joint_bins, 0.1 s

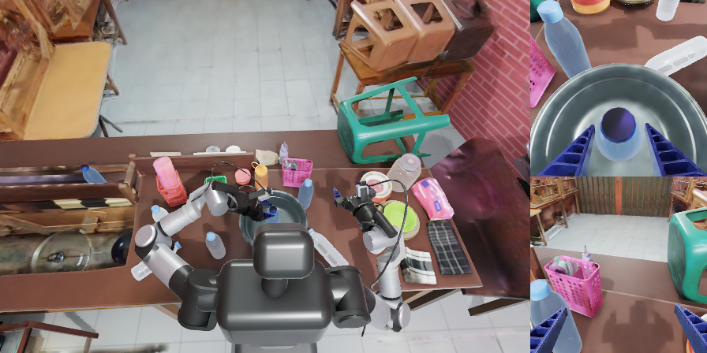R joints 3 -38 -31 -136 -60 56 -94, 444 -322 275, 94 25 -24, 26 -96 0, 103. L joints -57 61 -36 -118 94 59 109, 362 -4 225, 12 -76 -63, -99 -16 0, 51. Camera -159 10 1339, 52 1 -85, -2 -100 -2

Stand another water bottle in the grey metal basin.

128 128 128 128 128 128 128 255 134 139 137 123 140 128 134 128
